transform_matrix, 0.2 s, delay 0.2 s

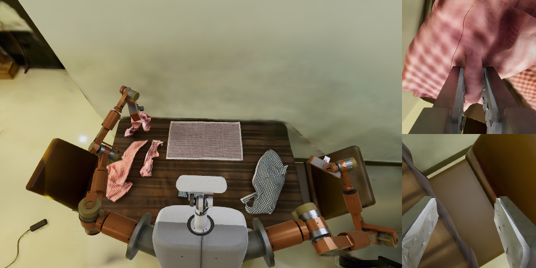R 402 -653 195, 41 -24 -88, -50 -87 0, 33. L 699 443 202, 10 -1 -99, -93 -35 -10, 8. Camera -133 -17 1427, 50 3 -86, 5 -100 -1
right matrix: 0.760 -0.501 0.413 0.402 -0.441 -0.865 -0.238 -0.653 0.477 -0.001 -0.879 0.195; gripper: 0.033
left matrix: 0.348 -0.932 0.104 0.699 -0.936 -0.351 -0.006 0.443 0.042 -0.096 -0.995 0.202; gripper: 0.008

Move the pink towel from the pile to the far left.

right gripper: 0.032
left matrix: 0.346 -0.932 0.103 0.699 -0.937 -0.348 -0.005 0.360 0.041 -0.095 -0.995 0.143; gripper: 0.000
